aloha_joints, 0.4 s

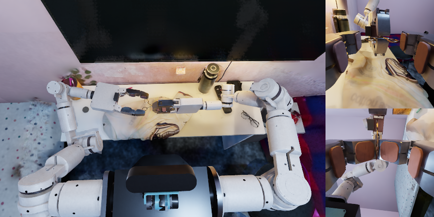R joints -12 79 -51 -57 58 -72 119, 430 51 181, -5 99 9, 0 9 -100, 4. L joints -118 -93 77 -83 -84 114 68, 447 79 187, -18 -98 -9, -98 18 0, 92. Camera 41 -1 1181, 36 -2 -93, -3 -100 0
[-2.062, -1.630, 1.352, -1.455, -1.471, 1.987, 1.189, 0.90, -0.214, 1.375, -0.897, -0.995, 1.011, -1.254, 2.083, 0.04]

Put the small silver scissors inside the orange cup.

[-2.046, -1.643, 1.357, -1.482, -1.464, 1.980, 1.180, 0.43, -0.214, 1.377, -0.898, -0.995, 1.010, -1.256, 2.083, 0.04]
